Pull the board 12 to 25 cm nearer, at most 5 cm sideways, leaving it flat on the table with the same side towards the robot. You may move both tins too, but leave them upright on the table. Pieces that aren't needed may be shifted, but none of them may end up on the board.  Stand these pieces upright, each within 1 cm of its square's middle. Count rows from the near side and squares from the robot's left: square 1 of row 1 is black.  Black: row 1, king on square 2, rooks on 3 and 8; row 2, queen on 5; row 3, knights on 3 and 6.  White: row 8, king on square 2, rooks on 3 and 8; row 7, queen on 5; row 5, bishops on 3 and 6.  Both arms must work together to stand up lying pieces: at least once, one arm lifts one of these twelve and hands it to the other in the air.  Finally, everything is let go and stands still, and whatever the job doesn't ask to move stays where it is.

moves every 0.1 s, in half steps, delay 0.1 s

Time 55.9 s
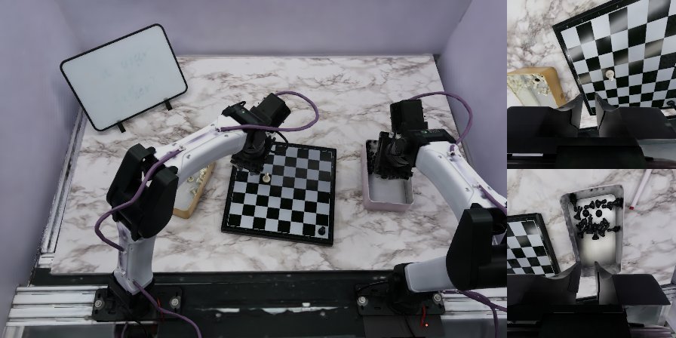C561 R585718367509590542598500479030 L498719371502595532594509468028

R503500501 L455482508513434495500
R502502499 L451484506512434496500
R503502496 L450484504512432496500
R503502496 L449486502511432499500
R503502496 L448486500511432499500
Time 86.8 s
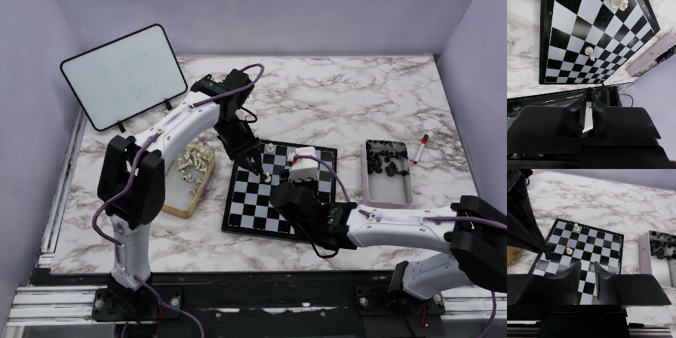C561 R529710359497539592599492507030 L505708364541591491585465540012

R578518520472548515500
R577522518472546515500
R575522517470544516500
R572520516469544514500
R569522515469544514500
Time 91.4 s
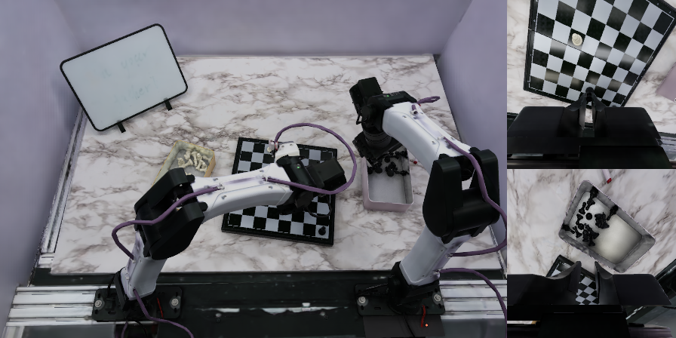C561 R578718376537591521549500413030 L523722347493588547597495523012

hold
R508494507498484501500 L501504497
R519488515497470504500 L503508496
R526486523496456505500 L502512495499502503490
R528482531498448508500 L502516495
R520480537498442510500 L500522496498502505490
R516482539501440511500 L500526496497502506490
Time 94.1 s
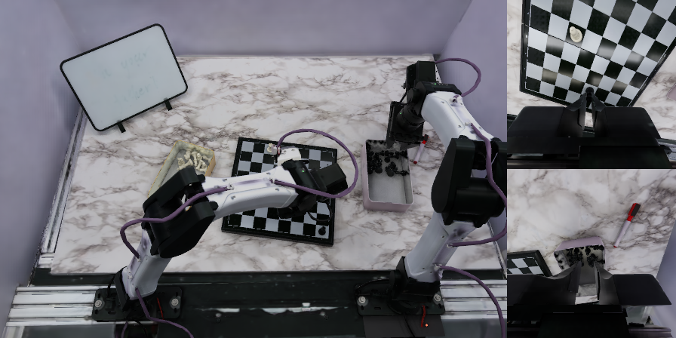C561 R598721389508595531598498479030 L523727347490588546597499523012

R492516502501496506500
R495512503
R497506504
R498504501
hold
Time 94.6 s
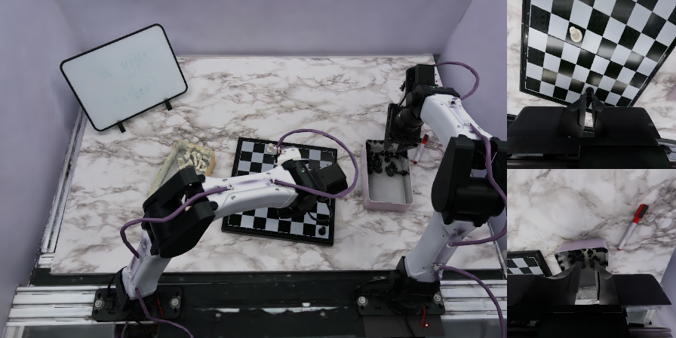C561 R596723390505595531598501481030 L523727347490588546597499523012

hold
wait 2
R503508496496502500500 L497500499500500500514
R505518497494502501500 L498500501500500500513
R506530494489502501500 L497500499500500500513
R506534494489502501500
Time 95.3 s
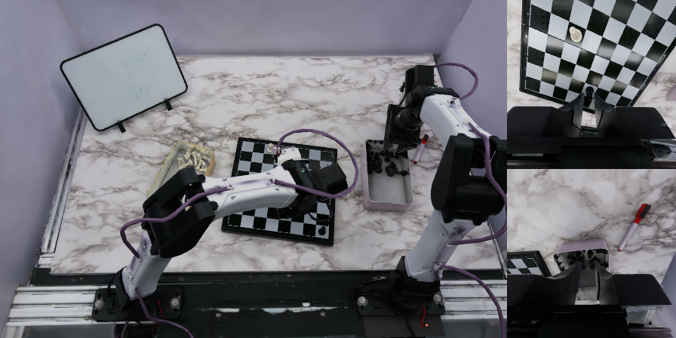C561 R597725389505595530598501480030 L523727347490588546597499523024

R502532495489502501500 L499482498502500495500
R501528497491500500500 L499464498502500492500
R499526498492500502500 L497436499508500485500
R499526498492500502500 L497408499509500479500
R500516500 L488402507511514478500
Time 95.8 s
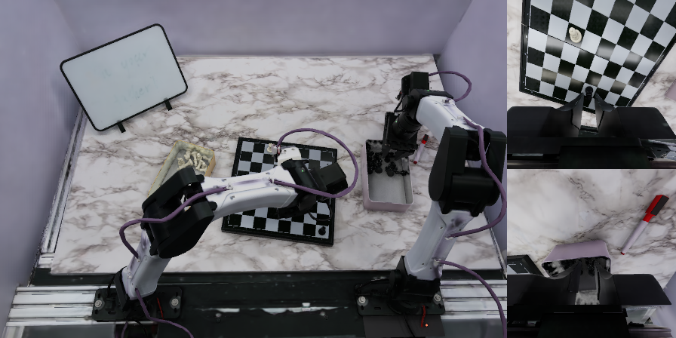C561 R597733388504598521598500480030 L523723347493588547597496523025

R499506503 L477416512509526484500
R500500504 L462450518506540494500
L459476524505548502500
R499500503500500500470 L458488531506554506500
R499500503500500500470 L462486531505558504500
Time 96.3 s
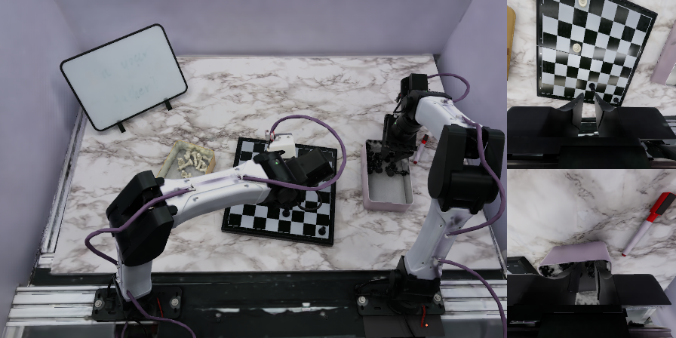C561 R597734388504598521598500480025 L518714349505587550599491505025

R499498503500500500481 L469478530507560501500
R499496503500500500494 L470476529507562501500
R499496503500500500494 L470476529509562500500
R499496503500500500494 L472478528509564500500
R499496503 L471482527507564501500
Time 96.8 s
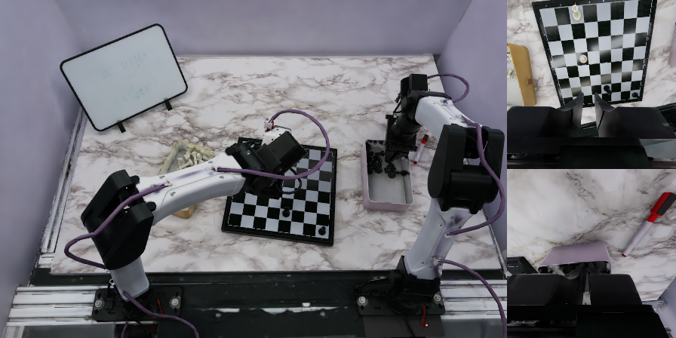C561 R597734388504598521598500480007 L510714354517587546596496473025

R499496503 L471484527507564501500
R499498503 L473484526509564500500
R499496503 L470486525509564500500
R499498503 L471484522509566500500
R499498503 L471484522509566500500
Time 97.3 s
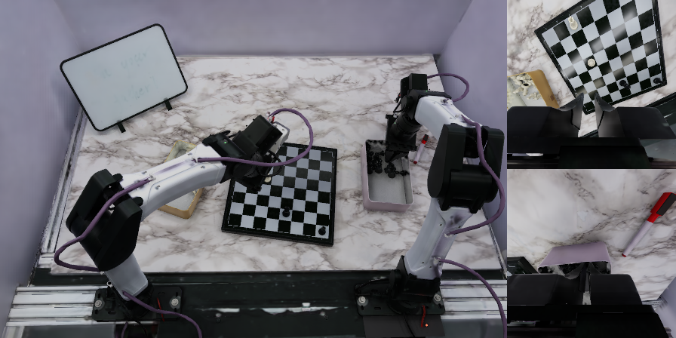C561 R597734388504598520598500480007 L502714361528588538580501440025

L471484522509566500500
L472486519508566498500
L469488519506566499500
L469490514506566499500
L469490514505566502500
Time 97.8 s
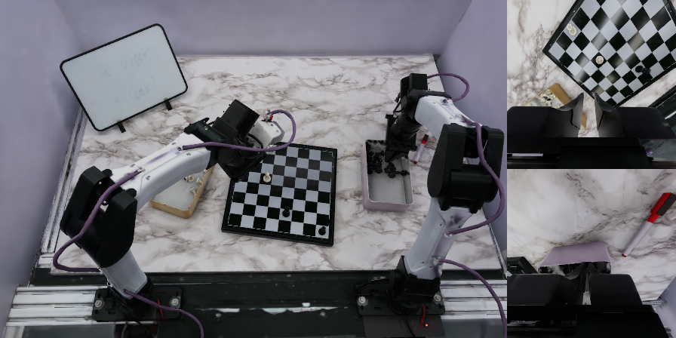C561 R597734388504598520598500480007 L495714366536588530558504419025

L472490515505568502500
L474490519504568500500
L475494520503566501500
L474500519501566502500
L472502515501566502500
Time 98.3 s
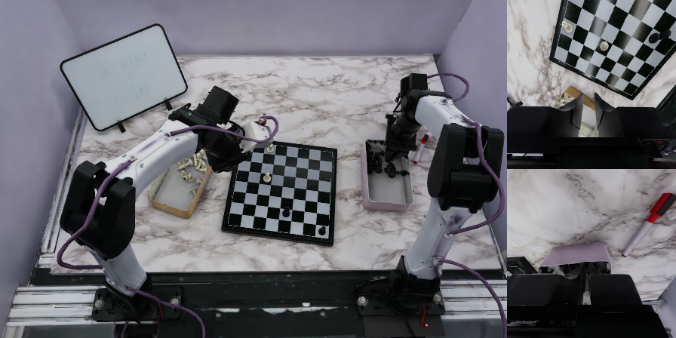C561 R597734388504598520598500480007 L487714371541589519527508404025

L473502512500566500500
L470502511500566500500
L470502511500566500500
L472502511500566500500
L471504509497564499500
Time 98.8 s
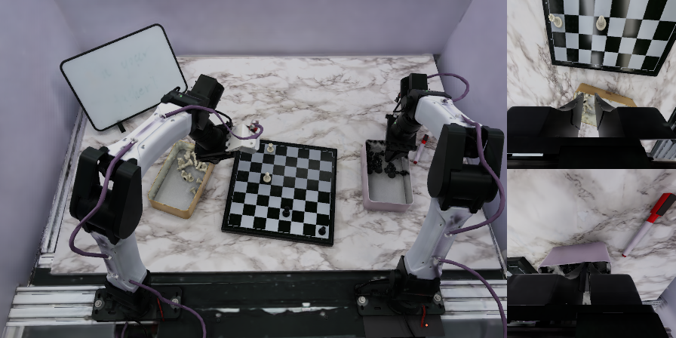C561 R597734388504598520598500480007 L480716377540592506491510401025

L470504507497564499500
L471506504497558499500
L475508500496550497500
L481506494494540497500
L489506492494526494500
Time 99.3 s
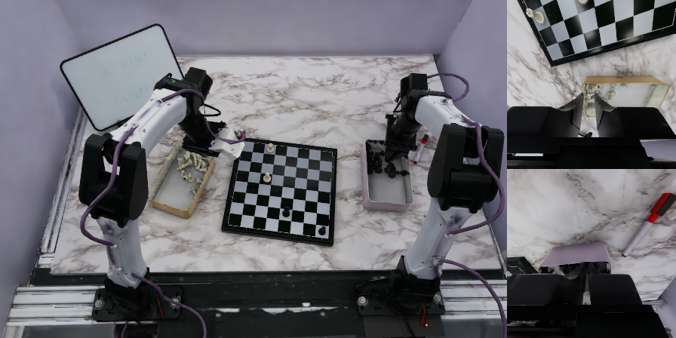C561 R597734388504598520598500480007 L473718382536593495459511409025

L493508490494514494500
L494510489494506492500
L494514489492502493500
L493518488492500493500
L495520487490500494500
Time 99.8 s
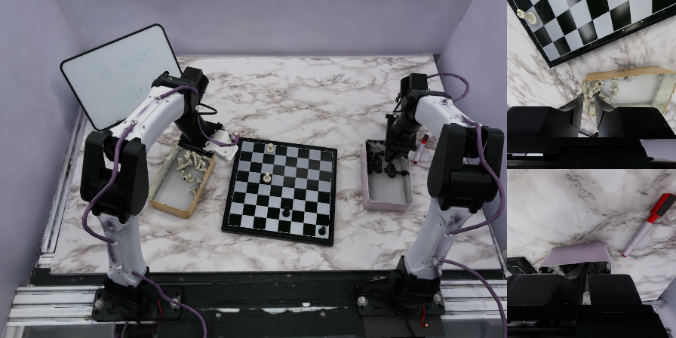C561 R597734388504598520598500480007 L471719383535593493452512413025

L497518486492498493500
L500516484490498494500
L500514484490498494500
L500512484490498494500
L500512484490498494500
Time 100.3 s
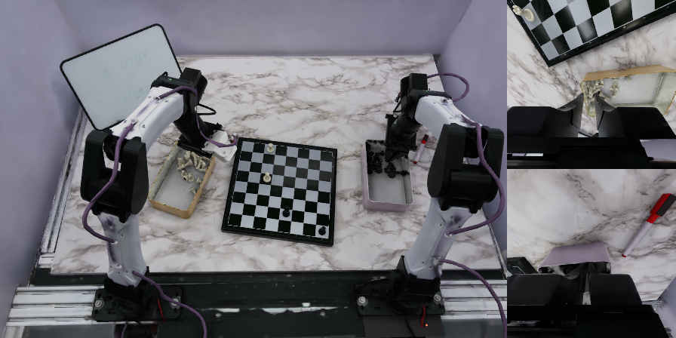C561 R597734388504598520598500480007 L470720383535593493452512413025

L500510484492498493500
L501508486493500495500
L504502491495500496500
L504498495
L503498496
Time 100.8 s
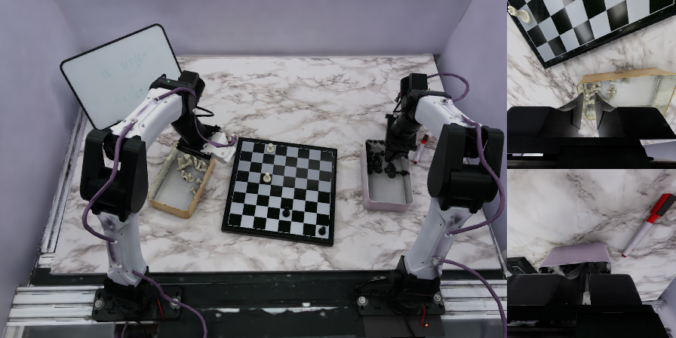C561 R597734388504598520598500480007 L470722382538592490453510412025

hold
hold
hold
R500478500506500499494 L498508496496500502500
R501460502512500498494 L499518494495502503500
R501440502517500498494 L499530494491502505500
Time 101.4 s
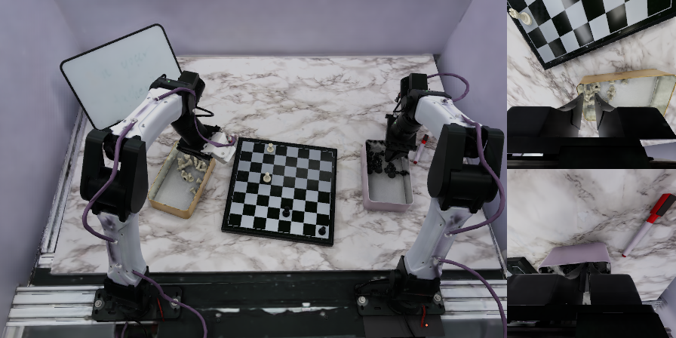C561 R597734388504598521598500480007 L471722381538592489453509412025

R500426500521500498494 L498540492488502504500
R499432485519500497494 L498540492488500504500
R497448470515500499494 L499536494488500504500
R496478437506500499494 L499532494491500505500
R493498415 L500532496491500505500
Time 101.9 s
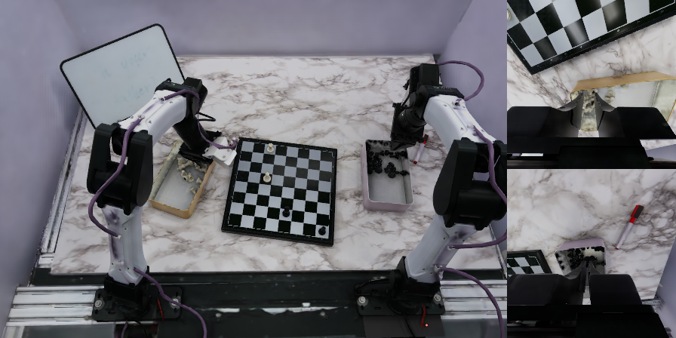C561 R597721388505594534598502480007 L470729380536592483452502412025

R490508405500500500494 L499520498
R491506407 L500510500
R492504409
R492504412504502500494 L500496504
R492510412 L500496504503500501475
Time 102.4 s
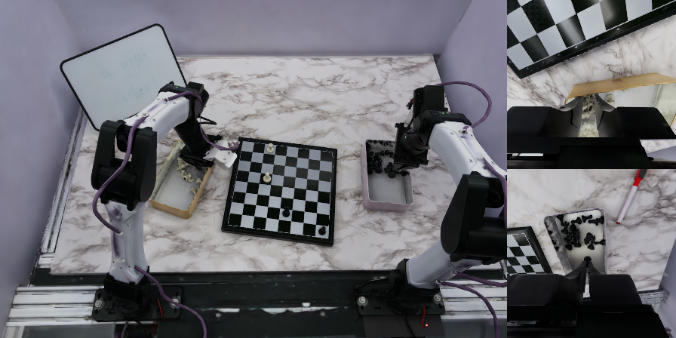C561 R595719370505593536598502480007 L470732379535591479452498412025

R493512411 L500496504503500501475
R497514438 L500496504503500501485
R498530458493502499494 L499498503503500501493
R499548469485502501494 L499496503503500501493
R499566469478502501494 L499498503503500501493
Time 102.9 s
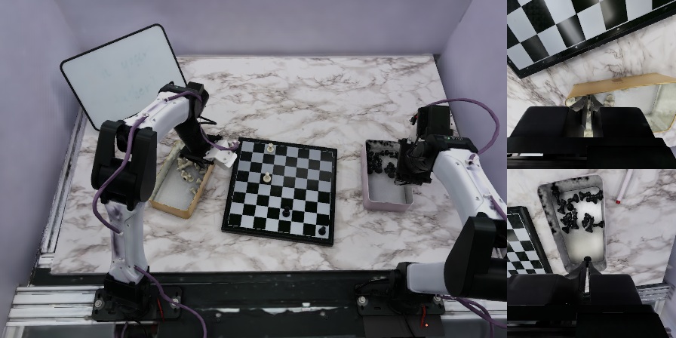C561 R594718361506592539598502480007 L470732379535591479452498412007

R500570475476502501494 L497498504
R500564479479502502494 L497496504
R500548484485502501494 L497498504
R500542482487502500494 L499498503
R500540482487502500494 L499498503
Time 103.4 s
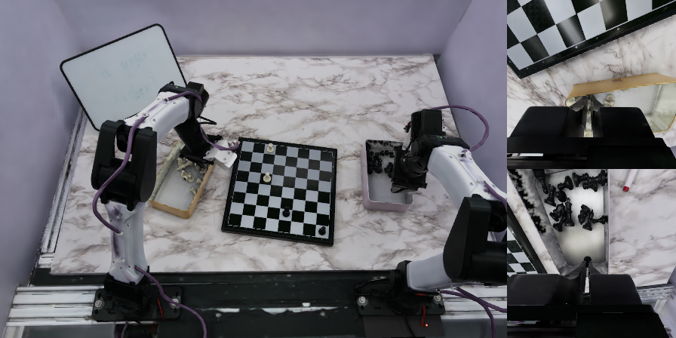C561 R594725360505595531598501480007 L470732379535591479452498412007

R500544479485502501494 L499498503
R500542479485502501494 L499498503
R500540479485502501494 L499498503
R500540479483502502494 L499498503
R500536479485502501494 L497498504
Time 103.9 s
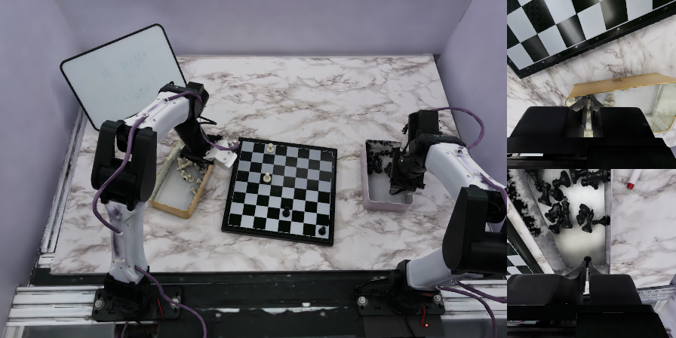C561 R594729360504596526598501480007 L470732379535591479452498412007

R501530481487502500494 L499498503
R500520484491502500494
R500516484493502499514
R501516486493502499511
R501516486493502499509
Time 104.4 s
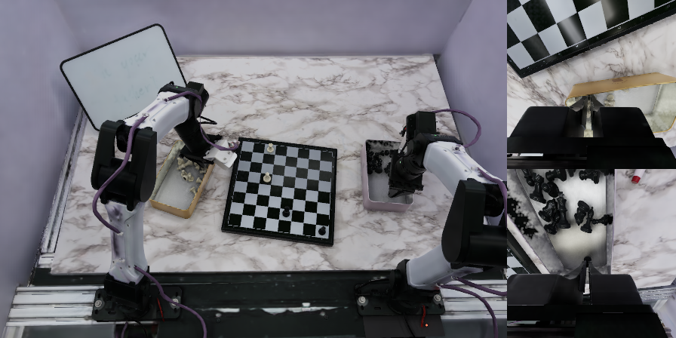C561 R594731359504597524598501480013 L470732380535592480452499412007

R501516486494502501500
R501514486494502501500
R501510488
R500506491
R502502495
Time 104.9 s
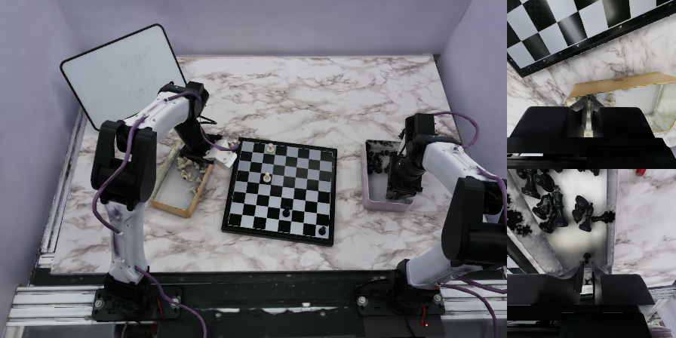C561 R594733358504598521598501480017 L470732380535592481452499412007

R503500496
R501500497
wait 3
R498492501504498498500 L499492498
R500484500506498499500 L499488498502500499493
R498454501517498498500 L495488487500500500493
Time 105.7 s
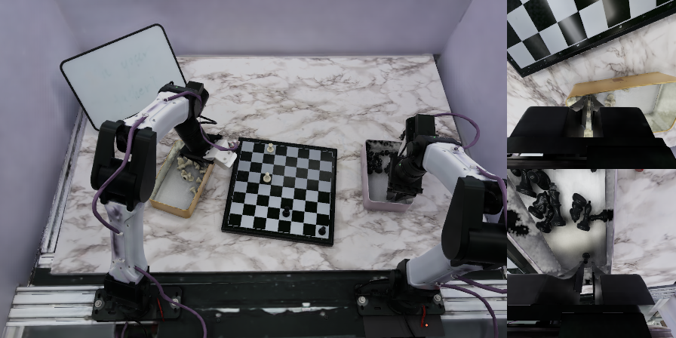C561 R594733357504598520598500479017 L470732380535592481452500412007

R499422503525498496500 L491488475497500499493
R500424504523498497500 L491494475
R496418505520504496500 L492500472494498501493
R493418508516510496500 L491504466492498502493
R492428511512510498500 L491504471492500502493
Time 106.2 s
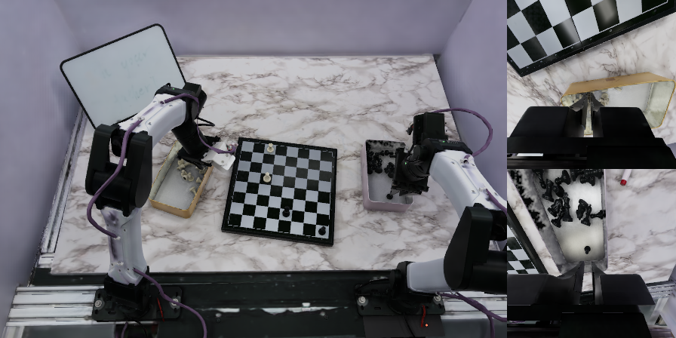C561 R595724357506595531597502478017 L469730376535592481452500412007

R485434528514522497506 L490496473496500500493
R478452535512534496506 L491488475
R469466539507546496510 L493470479504498498493
R467474545506554494506 L496450488512498496493
R471480547504558495508 L498442496515498494493
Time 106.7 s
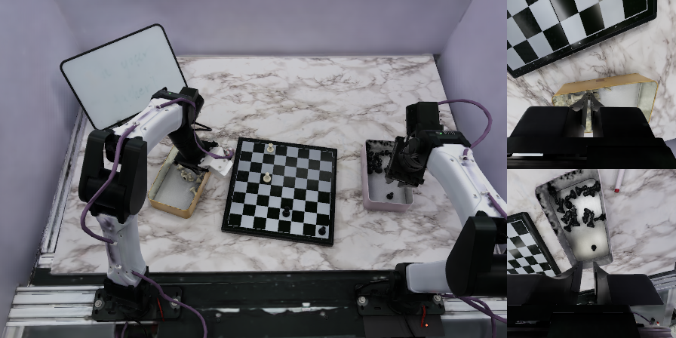C561 R589716362513593534592501461028 L468726372535592482452501412007

R473482548506562494500 L497442499515498494493
R475484547508562494500 L491466496509482495493
R476486544508564494500 L485488492502468495493
R476492544508562494500 L478506493497454495493
R476496544508564494500 L481508503498446492493
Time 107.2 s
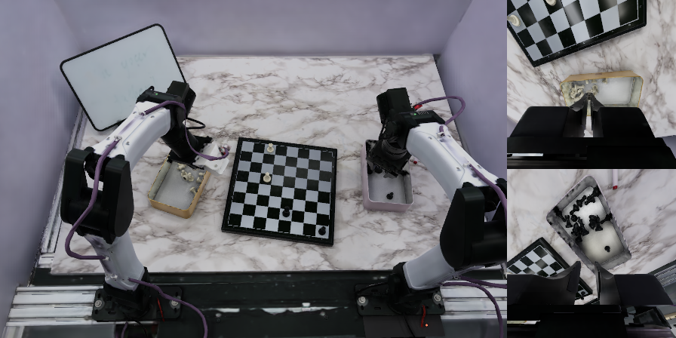C561 R583717369524593528576500435032 L466718370538592492459509409007

R475500543508562494500 L484506508502442490493
R474502541507562492500 L486502512503440489493
R484496529505546493500 L486500516503440489493
R495490516505530493500 L485500519503440489493
R505484504505516493500 L485504519503440489493
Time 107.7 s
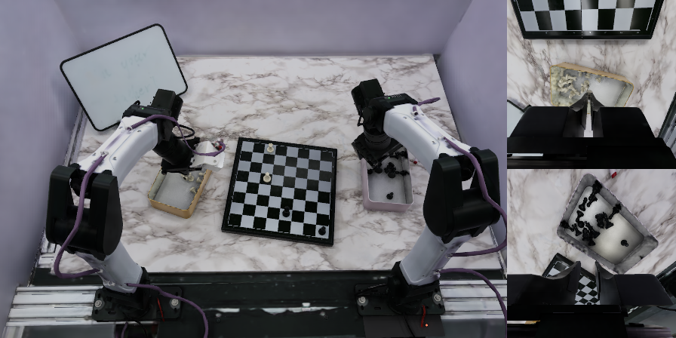C561 R578720376533592520551500414032 L461719367541591505492509401007

R505480502503508494500 L483506516503440489493
R504480503503504494500 L481504519503440489493
R504480503503500494500 L480500522504438491493
R502482504 L479500525505438493493
R502486504 L478502523505438493493
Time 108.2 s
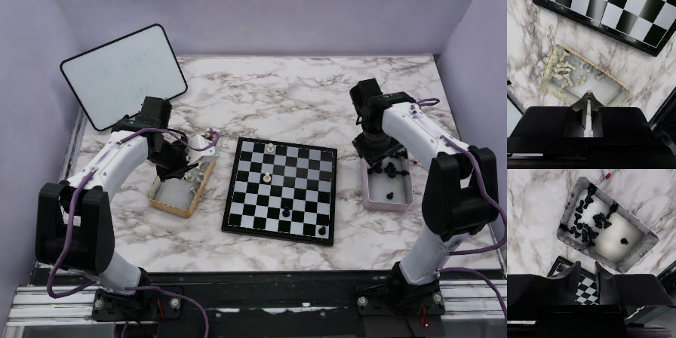C561 R578720376537591519546500411032 L457719366540589520530508405007

R501490502 L483514523502450495493
R501492502 L484524525500460496493
R500494500 L491538525495474498493
R498496501 L494546523494484501493
R498496501 L498550522492490502493
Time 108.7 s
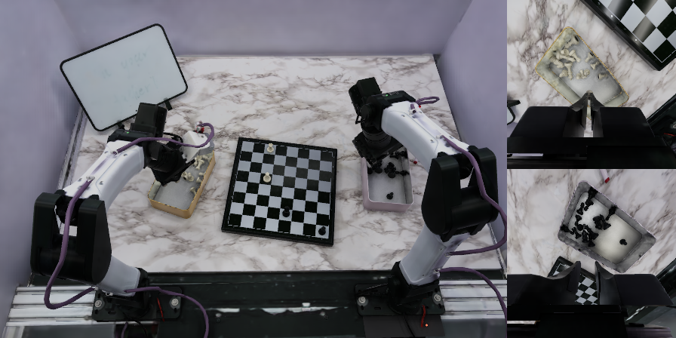C561 R578719376538591519546500411032 L455721366537589527549506413007

R498496501 L497550520492494502493
R499496503 L498542517492496502493
L499538519494496501493
L499532519
L499532519496498502493
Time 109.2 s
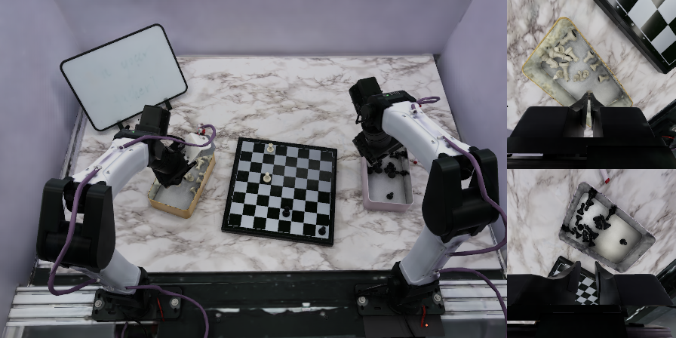C561 R578718376538590520546500411032 L455727366536591522551501414007

L499532519496498502493
L499530519
L499526519
L499520519
L499516519498498501514
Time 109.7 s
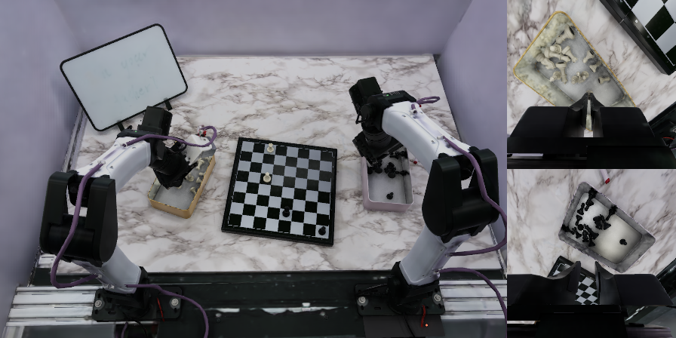C561 R578718376538590520547500412032 L455729366535591520551499414007

L499516519498498501511
L498516517498498501509
L499508519
L500498521
L501490520506498499500
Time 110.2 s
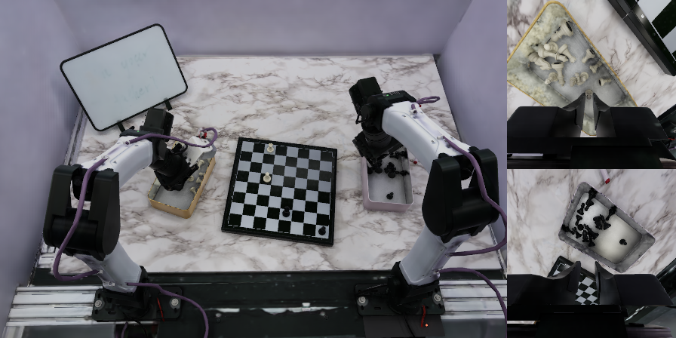C561 R578718376538590520547500412032 L454732366535592517552497414018

L501492515
L501496506
hold
hold
hold
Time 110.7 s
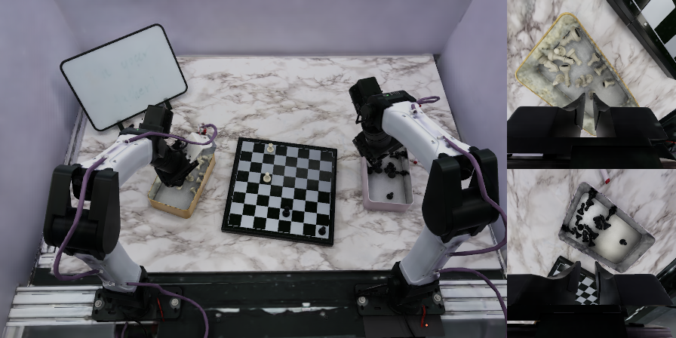C561 R578718376538590520547500412032 L454731368535592520552499415018

R504498500503498501500 L499494498503502501500
R511494499504494500500 L500486500504502500500
R528488497511484499500 L500460500511502499500
R541484496518478500500 L500434500517500498500
R554490494521472498500 L504406503522500499500
R554494499523468497500 L506390506525500500500
R540502506521470498500 L506404503520500503500
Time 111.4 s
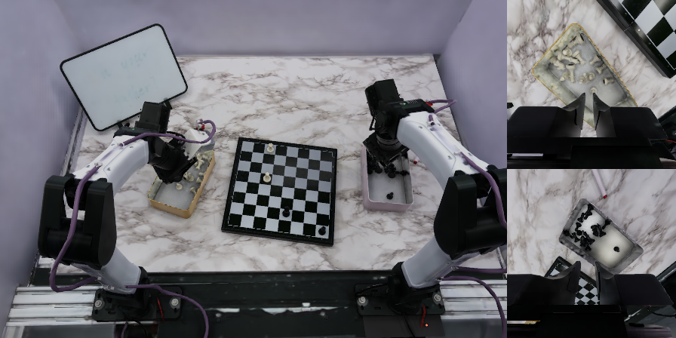C561 R585714375536588531555507417032 L454724370535589527553505415018

R541508510523466497500 L517436518516500514508
R546510514526462498500 L532462531515498528508
R554514512530458497500 L544490549518498538507
R554512517532456497500 L542510562518494542500
R533508523528462497500 L517518550515490533500
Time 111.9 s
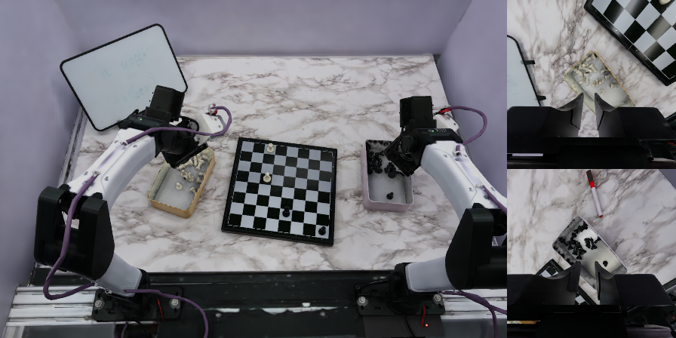C561 R596715372531583547568515428032 L460713377526588539549522416025

R521514527526462498500 L504524546516488526500
R514520526524464499500 L499522541518490520500
R510522519521470500500 L504516534516492514500
R500524518518478500500 L505526522510496510500
R485520524516482500500 L500528513507496505500
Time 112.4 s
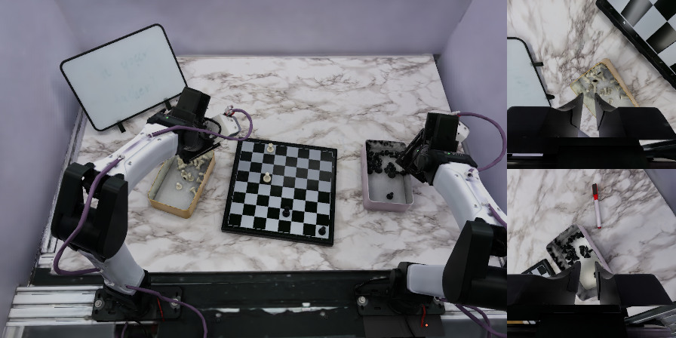C561 R603718373523577560580521443032 L463718384511589545549535420026

R480526522512486501500 L497530506506498503500
R484522517510490502500 L497530499
R488518516508492502500 L494534492
R488518511505492502500 L494534494
R489518508504494503500 L492536493499498503500
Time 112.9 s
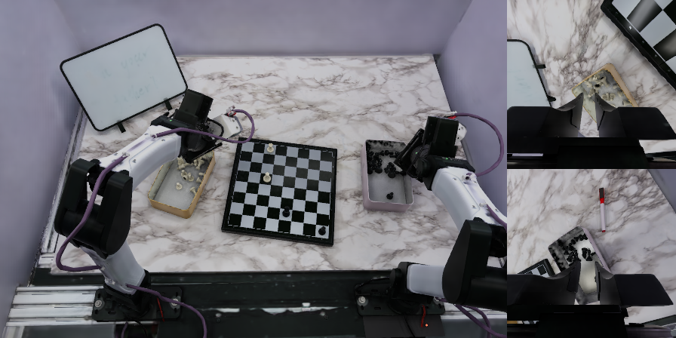C561 R602719374521574564582522447032 L463720386510587548549537421026

R489520506504494503500 L493538490
R489520506504494503500 L493538490
R491518505 L493532490
R495508507 L494526492
R498500508 L494522489
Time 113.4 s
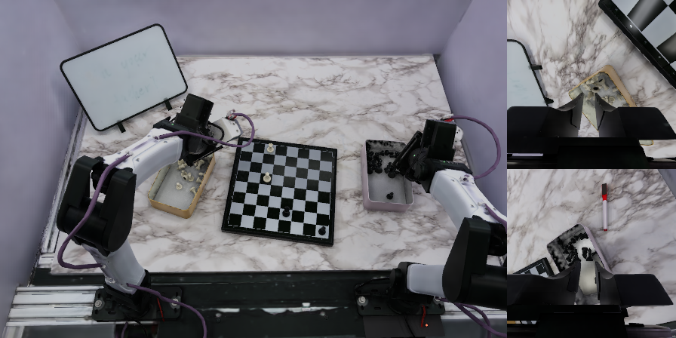C561 R601721375519574565583524449032 L463724386510587548549537422026

R498498505 L494520489
L493520488
L492520486
R503504496 L493516488
R503502496 L496508493
